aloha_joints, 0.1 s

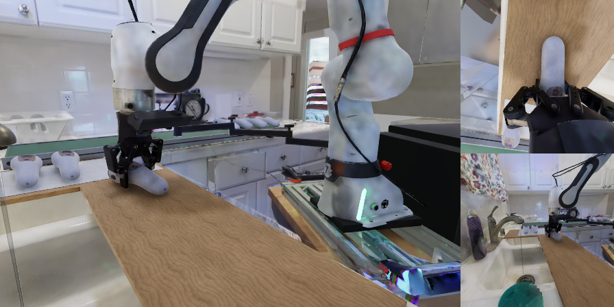R joints -5 10 -1 -137 -6 151 46, 519 -60 27, 6 -7 -100, 73 69 0, 61. Camera 400 591 237, -16 -96 -22, -99 17 0
[-0.079, 0.170, -0.021, -2.387, -0.110, 2.627, 0.805, 0.69]

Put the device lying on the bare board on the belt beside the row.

[-0.079, 0.162, -0.018, -2.385, -0.096, 2.617, 0.801, 0.23]
